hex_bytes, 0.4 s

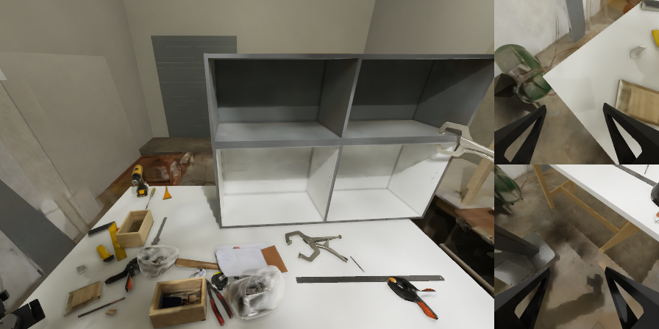R 600 749 108, -48 74 47, 70 0 72, 89. L -742 756 352, -49 75 44, 67 0 75, 89. Base. Head 0 27. Camera 831, 0 45 89, 100 0 0

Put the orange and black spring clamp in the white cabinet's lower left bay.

80080080080080080001E80080080080080080001C9057C7808800800
